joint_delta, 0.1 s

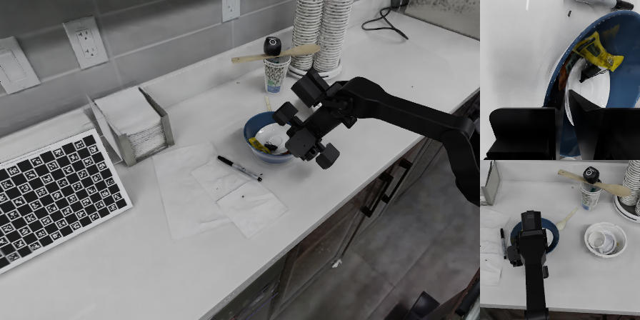R joints 11 137 133 -58 -1 -93, 565 107 44, 45 10 -89, 86 22 46, 4. Camera 210 570 605, 53 -43 -74, -62 -78 1

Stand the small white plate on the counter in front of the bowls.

R500499499501500500496
